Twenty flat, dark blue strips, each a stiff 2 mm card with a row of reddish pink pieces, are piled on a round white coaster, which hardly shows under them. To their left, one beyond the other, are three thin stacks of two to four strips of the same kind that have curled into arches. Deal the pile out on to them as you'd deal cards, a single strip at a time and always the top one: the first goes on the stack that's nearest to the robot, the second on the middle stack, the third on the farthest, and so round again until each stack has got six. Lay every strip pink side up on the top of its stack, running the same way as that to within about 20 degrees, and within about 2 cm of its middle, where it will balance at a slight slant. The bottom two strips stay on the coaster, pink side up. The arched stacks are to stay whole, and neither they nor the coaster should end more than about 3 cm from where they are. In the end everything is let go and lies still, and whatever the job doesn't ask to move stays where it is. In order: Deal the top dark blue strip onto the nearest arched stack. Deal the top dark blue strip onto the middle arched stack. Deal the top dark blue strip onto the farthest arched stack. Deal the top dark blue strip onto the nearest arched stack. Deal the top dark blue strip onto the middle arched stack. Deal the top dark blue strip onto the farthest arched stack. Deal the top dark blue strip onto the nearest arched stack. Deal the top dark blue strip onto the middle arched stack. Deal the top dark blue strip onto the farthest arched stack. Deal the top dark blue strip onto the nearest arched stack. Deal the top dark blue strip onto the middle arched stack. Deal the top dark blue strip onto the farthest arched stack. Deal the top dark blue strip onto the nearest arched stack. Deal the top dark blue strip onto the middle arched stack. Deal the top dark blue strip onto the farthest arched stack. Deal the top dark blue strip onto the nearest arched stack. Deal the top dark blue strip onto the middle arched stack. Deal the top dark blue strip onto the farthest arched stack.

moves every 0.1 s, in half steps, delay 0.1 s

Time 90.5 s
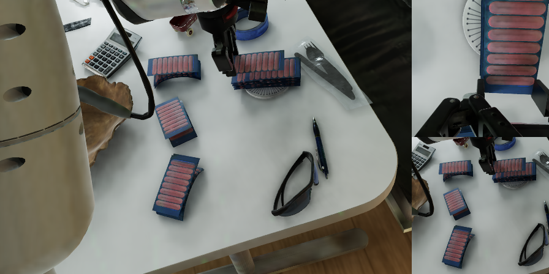C551 R474665418500600500489500401056e467528325

hold
hold
R493500486500492500490
R485496471501484498490
R476492446502472497490
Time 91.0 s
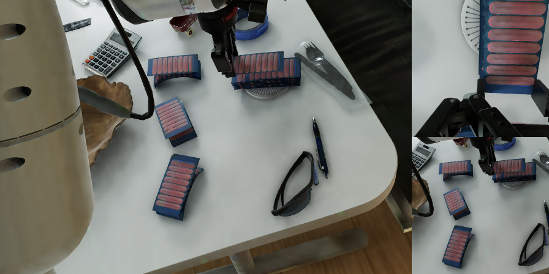C551 R473666417500600499490499401056e467527324

R469486427505462496490
R476484434506464494490
R476484427507460493490
R477486423508456491490
